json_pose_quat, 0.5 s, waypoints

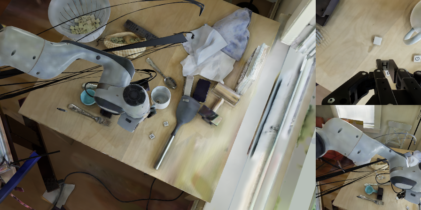R 646 -283 103, 2 2 -100, 99 -14 2, 17. Camera 572 -611 1395, 12 26 -96, 92 -39 1
{"arm": {"position": [0.646, -0.283, 0.103], "rotation": [0.001, -0.755, -0.655, -0.016], "gripper": 0.017}}

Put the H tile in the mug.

{"arm": {"position": [0.747, -0.226, 0.130], "rotation": [0.006, -0.828, -0.560, -0.002], "gripper": 0.000}}
